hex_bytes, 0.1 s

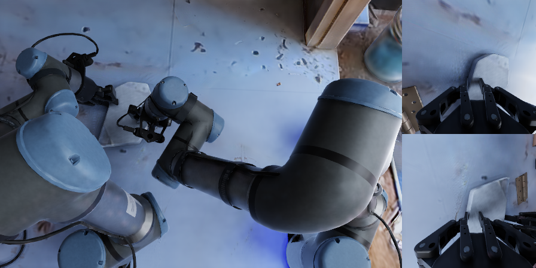R -193 940 322, -38 92 7, -90 -39 19, 30. L -310 942 391, 36 93 5, 93 -36 10, 33. Camera 973, -1 96 29, 100 1 0

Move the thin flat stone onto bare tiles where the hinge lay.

8027FA801800800800A868067FD7CB8008008009E9
